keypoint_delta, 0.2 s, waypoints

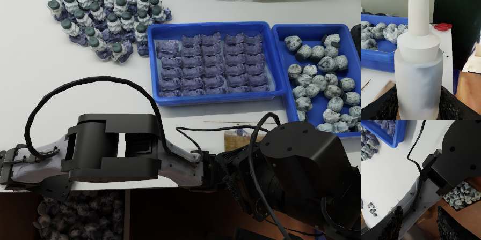R 120 444 80, -40 84 38, 41 53 -74, 42. L 320 634 137, 93 25 28, 28 0 -96, 45. Camera 700, 9 93 35, 100 -9 0

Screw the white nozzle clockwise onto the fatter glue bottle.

R500500500498498503502502496 L535505488478496579498496491
